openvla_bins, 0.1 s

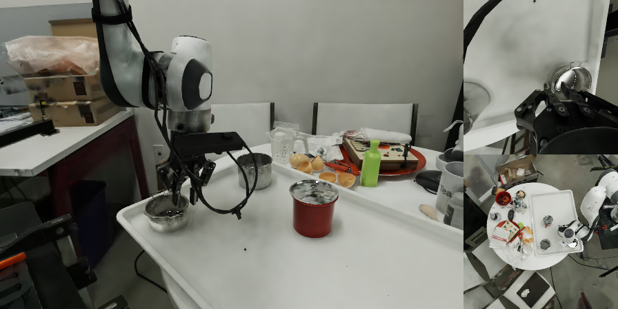R -106 105 690, -9 95 30, -85 8 -52, 33. Camera 403, -6 -92 -39

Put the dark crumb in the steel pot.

128 119 124 128 130 128 94
